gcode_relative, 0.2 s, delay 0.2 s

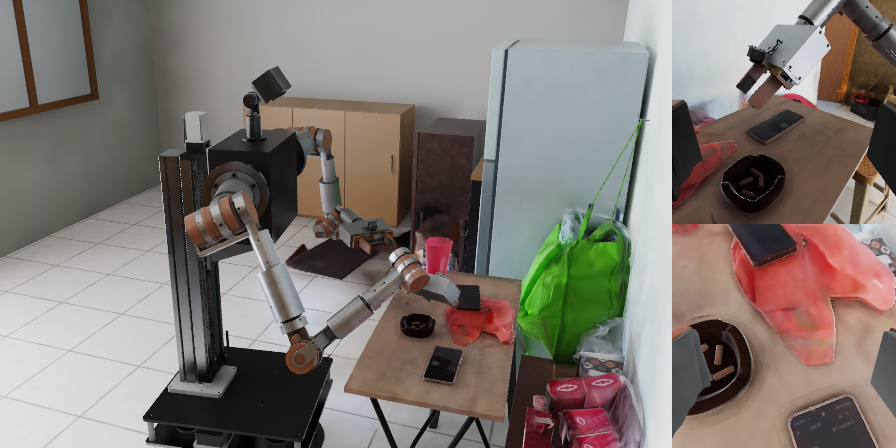R 645 -173 143, 35 65 -67, 89 -46 1, 72. L 454 -8 218, 57 -82 -8, -82 -57 -1, 72. Base. Head 0 54. Camera 677 -1784 941, -19 92 -34, 98 20 0

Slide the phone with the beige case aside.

M100 (base) 0.8 0.0 0.0
